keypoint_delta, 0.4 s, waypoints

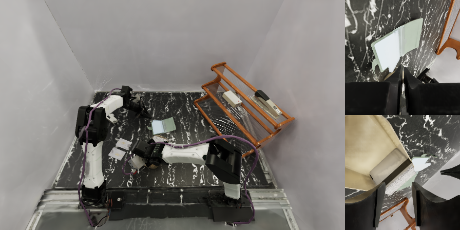R -96 729 352, -29 81 51, -58 -57 58, 46. L -138 729 561, 71 68 20, 66 -74 16, 0. Camera 812, 1 79 62, 100 -1 0

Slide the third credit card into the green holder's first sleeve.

R505507503510500504502495507 L512512502507493495508494496
